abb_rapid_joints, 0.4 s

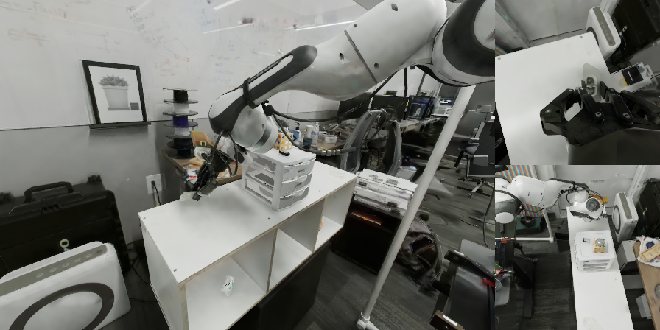R joints 14 62 3 -69 37 147 95, 785 286 352, 24 47 -85, 94 -34 7, 35. Camera 267 523 687, 70 -60 -38, -63 -77 6
MoveAbsJ [13.8,61.8,3.5,-69.0,36.8,147.2,94.9], vmax, fine, tool0;
g_MoveTo 34.8;

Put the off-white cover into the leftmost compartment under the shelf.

MoveAbsJ [13.2,58.4,4.2,-73.6,37.6,147.9,93.8], vmax, fine, tool0;
g_MoveTo 0.0;
